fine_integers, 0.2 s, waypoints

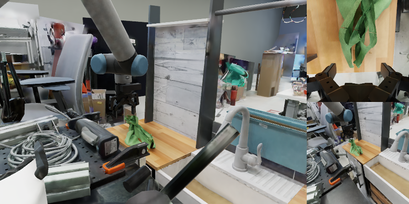R 561 380 173, 0 0 -100, -100 -3 0, 85. Camera 138 -472 505, 55 79 -28, 82 -57 0
56096,37962,17296,22484,-21919,-49,8474

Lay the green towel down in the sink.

55995,35448,17211,21395,-21713,973,8491
